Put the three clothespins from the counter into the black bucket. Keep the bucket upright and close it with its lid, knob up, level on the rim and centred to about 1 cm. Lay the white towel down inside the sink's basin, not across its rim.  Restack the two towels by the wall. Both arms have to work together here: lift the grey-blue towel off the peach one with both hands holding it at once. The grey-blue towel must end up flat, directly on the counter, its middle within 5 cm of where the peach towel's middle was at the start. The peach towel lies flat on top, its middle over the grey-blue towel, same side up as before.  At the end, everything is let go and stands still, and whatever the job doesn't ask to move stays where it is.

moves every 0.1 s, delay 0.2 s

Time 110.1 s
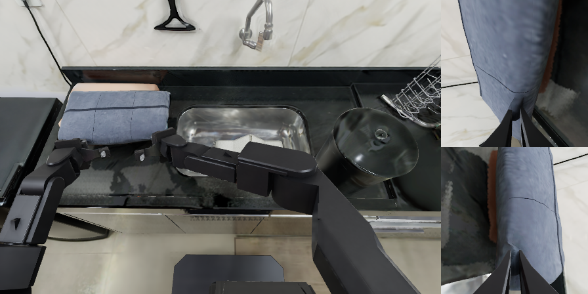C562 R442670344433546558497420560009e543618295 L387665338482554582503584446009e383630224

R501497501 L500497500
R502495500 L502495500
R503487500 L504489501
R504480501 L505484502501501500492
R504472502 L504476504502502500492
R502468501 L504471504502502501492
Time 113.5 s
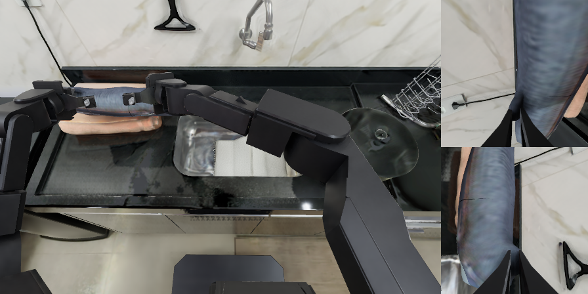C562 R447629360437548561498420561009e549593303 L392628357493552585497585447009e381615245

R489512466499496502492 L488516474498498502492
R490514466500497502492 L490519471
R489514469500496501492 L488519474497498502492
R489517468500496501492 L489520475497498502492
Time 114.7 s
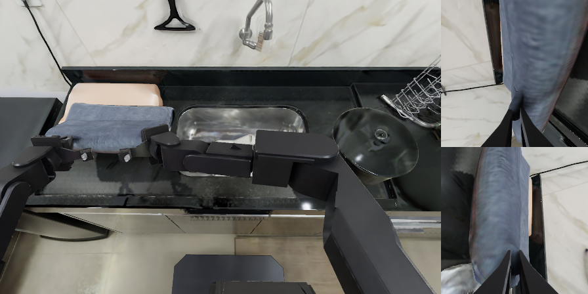C562 R443647332436548560498421561009e551610299 L389647330493553584498585447009e375616215

R490521472498497501492 L488523478495498502492
R489520471498498501492 L487522477497498502492
R490517474498498500492 L488522479496498502492
R490522473498498500492 L490526478495498501492
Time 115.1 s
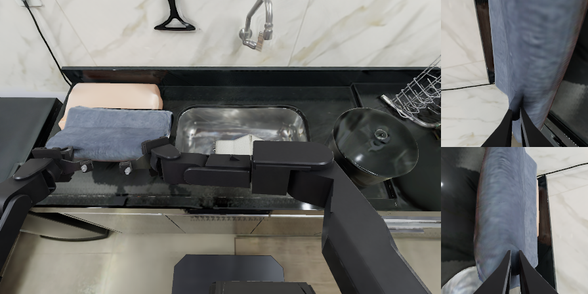C562 R443654326435549559498422563009e550615297 L388653323493555584498584445009e375616209

R489521472498498501492 L489527478497498501492
R491519475497498500492 L489526479496498501492
R491523475497497500492 L489529478495498500492
R489523474498498501492 L486529478495498501492
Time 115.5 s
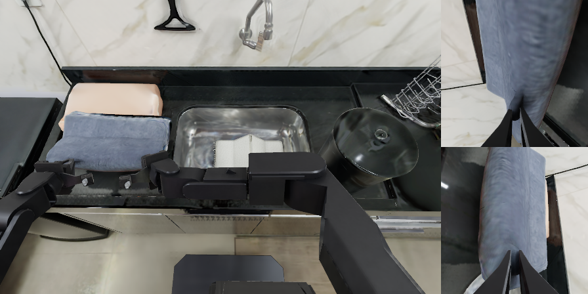C562 R441661319435550558499424565009e548620295 L387659317493556582496582444009e376615204

R490521475498498500492 L487527479495497501492
R489521475496498500492 L487526480495497501492
R490517478497498501492 L488524481495497501492
R490520476497498501492 L487526479495497501492
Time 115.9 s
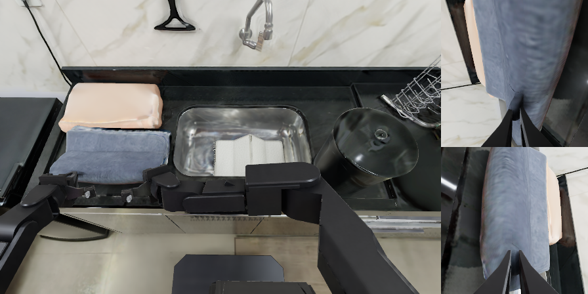C562 R441671311435553555498427568009e547627291 L386669310493560580496580440008e377616200

R491514482 L489520483496498501492
R491509485499498500492 L489518485496497501492
R492508486499499500492e494513491 L490515487497498501492
R492509484e495515489 L490516486496498501492
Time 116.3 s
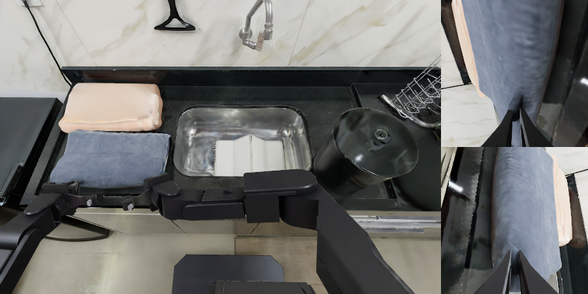C562 R440677307435555553498429571009e546631289 L385675305493563578496578437008e377617197

R492509483496499501492 L490516486496497501492
R491504487 L490513488497498501492
R491503487 L490512489497498501492
R492505486 L489514488496497501492
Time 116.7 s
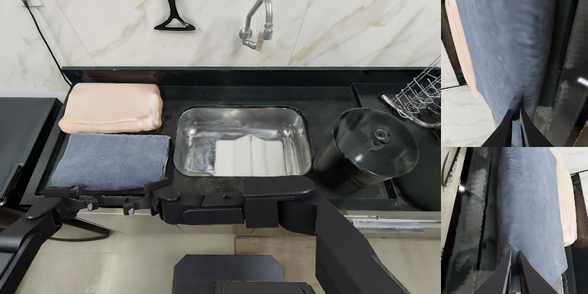C562 R440680304435556552497430571009e546634287 L385678303493564576496576436008e377617196

R492504486498499502492 L490514488496498501492
R491504486 L490515487496498501492
R492503487 L490515487496497501492
R492501489 L491513488497497501492
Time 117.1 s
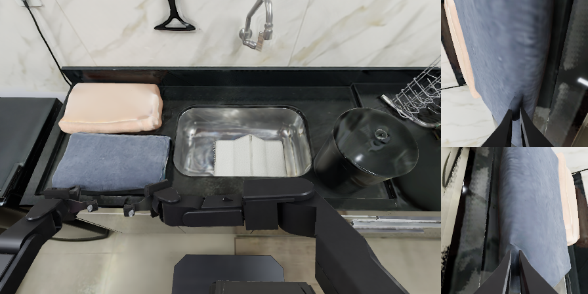C562 R440681303435556552498431572009e546635286 L385678302493564576496576435009e378617196

R492501490 L491513489497497501492
R492501490 L491513489496498501492
R492500490 L491512489496498501492
R492499490 L491512489496498501492
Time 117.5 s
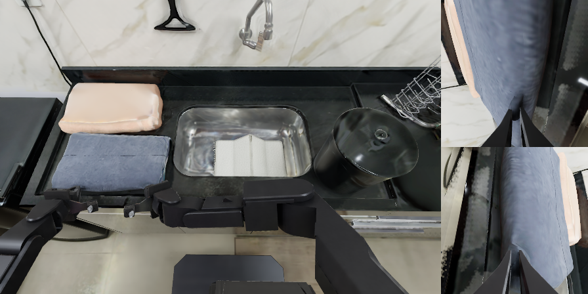C562 R440682302435556551498431573009e546636285 L385679302493564577496577436009e378617195

R494498493 L493510491497498501492
R496498497 L496505496
L498502498
L498501499
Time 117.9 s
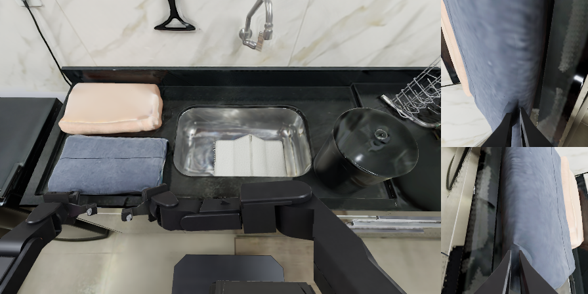C562 R438682300434556550498432573009e545637285 L383681300491566574497574433009e378617195

L498501499
L498501499
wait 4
R501500501500500500540
R501500501500500500540
R501500502500500499534
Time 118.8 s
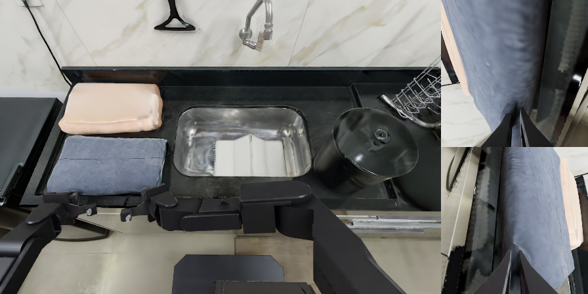C562 R438682299434556550497432573013e544637284 L383682299491566574497574433009e378617195

R502499504500501500514 L502501499
R502499505 L502501499
R502500504 L502501499
R502500503 L502501500
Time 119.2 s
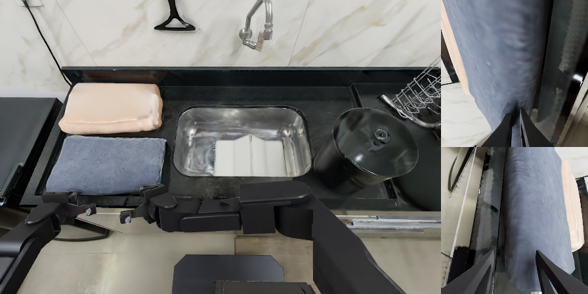C562 R437682298433556549497432573049e544637284 L382682299490566574497574433009e378617195

R501500502
hold
hold
R505498498 L500499500
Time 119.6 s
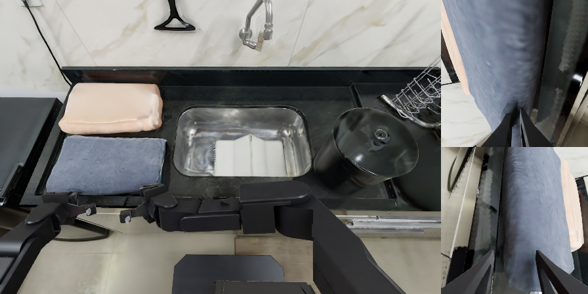C562 R437682299433556549497432573049e544637284 L382682299490566574497574433009e378617195

R508494495 L499499500
R519487491 L495500500500499500492
R526480487 L491501500
R521481490 L490500500500498500492
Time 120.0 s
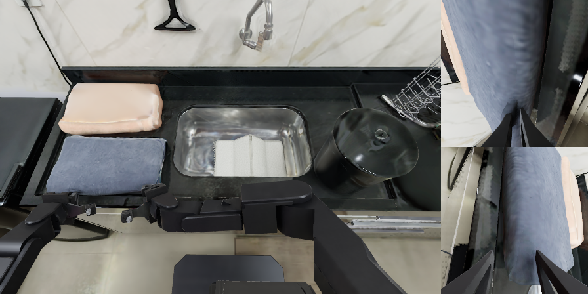C562 R440682298435557550497432573049e546637285 L382682299491566574497574433009e378617195

R520479492 L485500500500496500492
R525477493 L480499500500495501492
R532474494 L475499500500495501492
R521482497 L480499501500496501492
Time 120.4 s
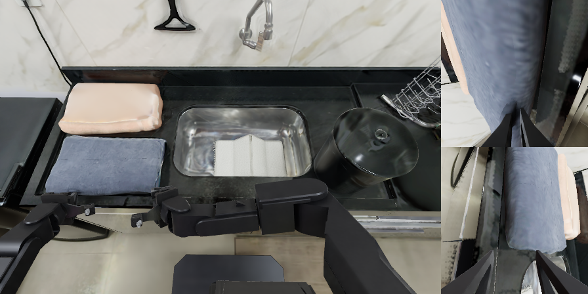C562 R449677295435557550497433574049e556636286 L381682299490567574498574433009e378617195

R519481495 L481498501500496501528
R525480494 L481498501501496501528
R534477496 L480497502501496501522
R524484499 L489494504501498500505
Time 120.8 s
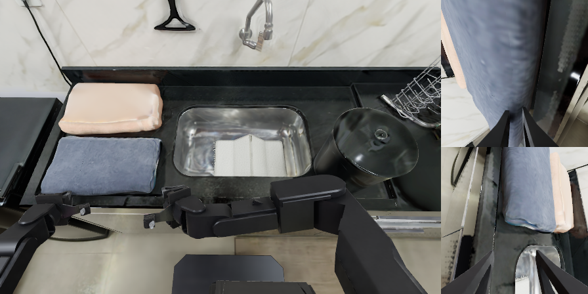C562 R459671293435557550497432573049e566634288 L376683298487567573500573432023e378617195

R521482495 L494492505
R526480494 L497491506
R534477496 L497492506
R524484498 L497492506
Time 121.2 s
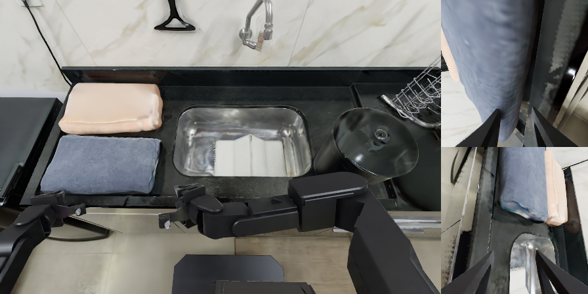C562 R470665293434556550497432573049e576631288 L372684298485568572501573432036e378617194

R521483495 L499486503
R526481493 L500479501
R526482497 L502479502
R517487498 L510467510503501500500
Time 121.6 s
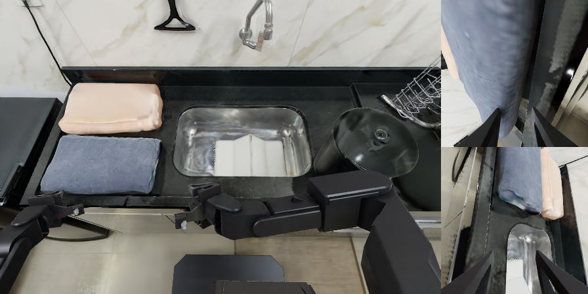C562 R480660292434556550497432573049e586627288 L370684296484568571503572431036e378616194

R510489495 L513458514503501500500
R506490496 L513461515505504501500
R505494499 L515466524504504500500
R501496498 L517472528
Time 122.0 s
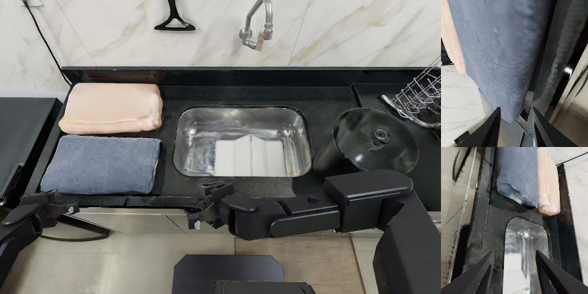C562 R487657292434556550498432573049e594624287 L371675296483569571504572431036e377612193

R500496498 L518465537504503500500
R500496498 L520468543504504500500
R501496498 L521479542501504499500
R501497499 L520483542500503498500
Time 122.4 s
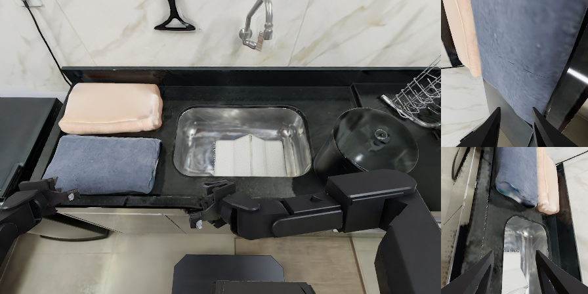C562 R487656292434556550498432573049e595624287 L375668304483569570504572430036e375611198

L507485529
L507488529501500499500
L510494532
L515487545502501497500
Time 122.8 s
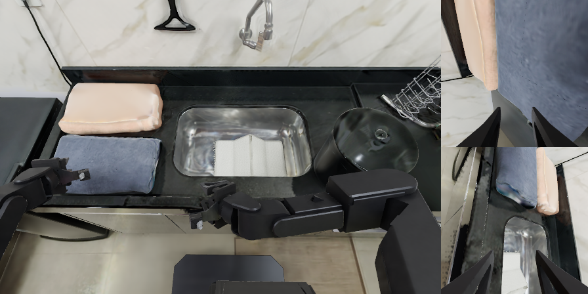C562 R488656292434556550497432573049e595623287 L381664316485571569503570428036e375614211

L512490532
L509494530500500498500
L510495533498501499500
L515491545500501497500
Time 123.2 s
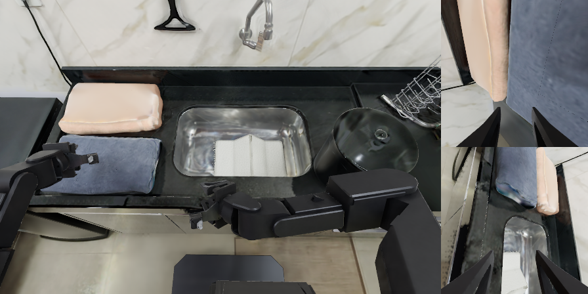C562 R488655292434556550497432573049e595623287 L385663327487573567504568427036e377618223

L510490531
L506497529499500498500
L506504532496501498500
L511502541497500496500
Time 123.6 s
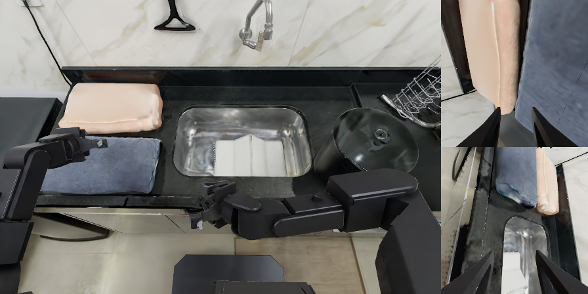C562 R488655292434556550497432573049e595623287 L390663338489575566505566425036e380621234

L508497529499500497500
L502501521498500498500
L499503518497500499500
L500499521498500498500
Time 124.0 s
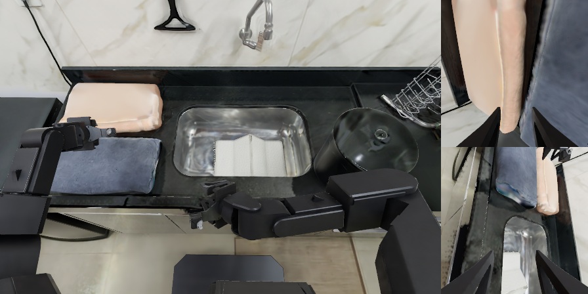C562 R488655292434556550497432573049e595623287 L393668349492580559506560420036e386622248

L505499520499501498500
L502498515499500498500
L500496513
L499493511500500500500
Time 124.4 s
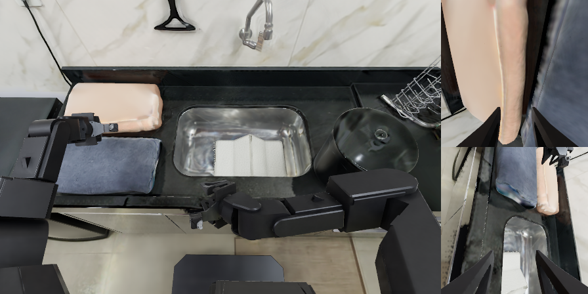C562 R488655292434556550497432573049e595623287 L393671354494583555507555417036e388620255

L501493511
L502493513501500499500
L503495513
L502494513501501499500
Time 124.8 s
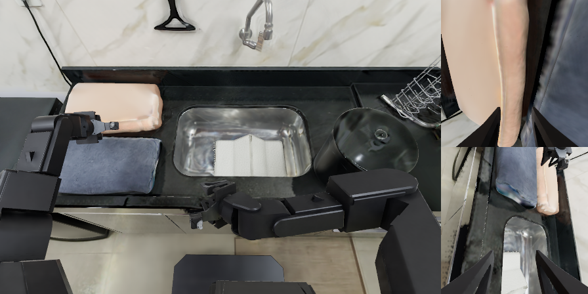C562 R488655292434556550497432573049e595623287 L392673355494585553507553415036e390619258

L502492510
L500489509
L501489508
L501489508
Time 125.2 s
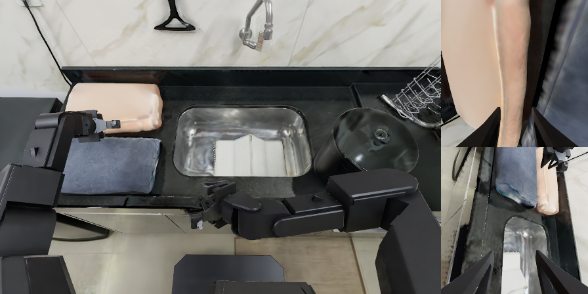C562 R488655292434556550497432573049e595623287 L393674357495586551507552415036e391618261

L501489508
L501489508
L501491505
L501497502
L501498501
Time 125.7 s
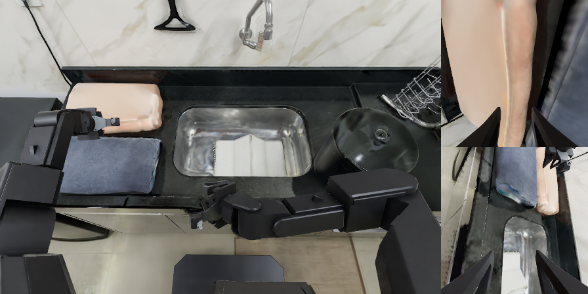C562 R488655292434556550497432573049e595623287 L393672359496585553507553415036e391618261

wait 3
L500501501
L500503501
L500506501
L500508502
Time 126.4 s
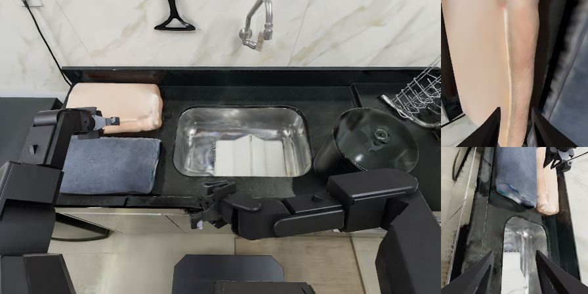C562 R488655292434556550497432573049e595623287 L393672359496584553507554416036e391617262

L500509501
L500509501
L499508501
L499508501
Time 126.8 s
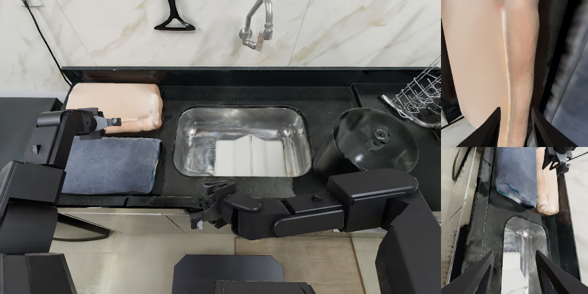C562 R488655292434556550497432573049e595623287 L393674360496584554507554416036e392618262

L499509501
L499509502
L499508501
L499508501
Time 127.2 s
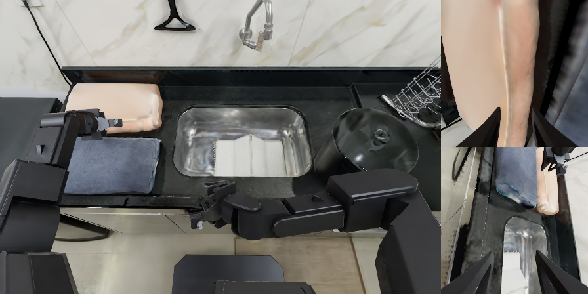C562 R488655292434556550497432573049e595623287 L393676361496584554507554416036e393618263

L499508502
L499508501
L499508501
L499508502
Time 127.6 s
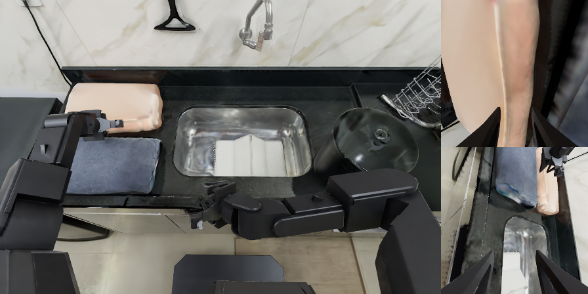C562 R488655292434556550497432573049e595623287 L393679361496584554507554416036e394619264

L499508503
L500508503
L499508503
L498509502
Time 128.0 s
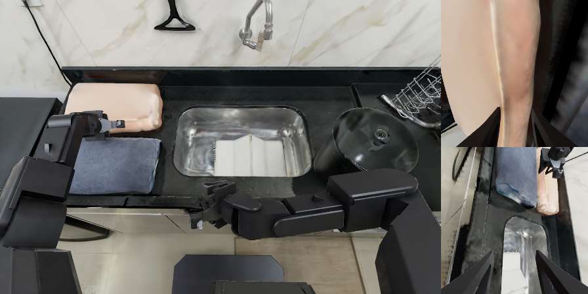C562 R488655292434556550497432573049e595623287 L393681363496584554507554416036e395619266

L498509502
L498510502
L499511501
L499512501
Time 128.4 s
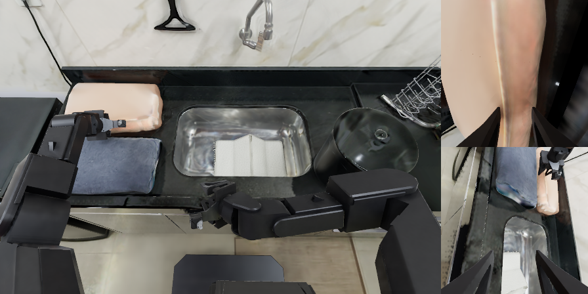C562 R488655292434556550497432573049e595623287 L393683365496584554507554416036e396619268

L499512500
L500500500500500500500
L500500500
hold
